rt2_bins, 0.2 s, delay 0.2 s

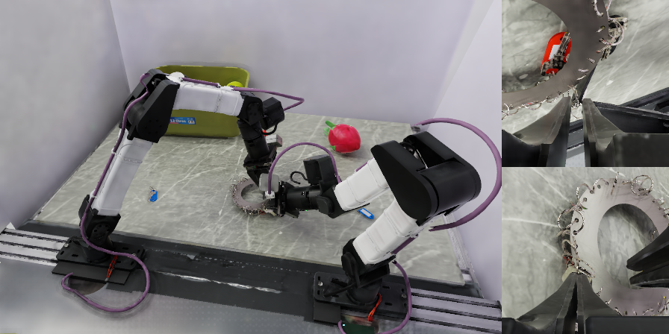R 195 -75 54, 18 88 -45, 85 9 53, 1. L 251 -59 68, -11 -34 -93, -9 -93 35, 10. Camera -452 -143 705, 77 14 -62, 17 -98 0

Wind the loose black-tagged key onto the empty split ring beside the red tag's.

0 128 128 128 128 128 128 255 128 127 129 128 127 128 225
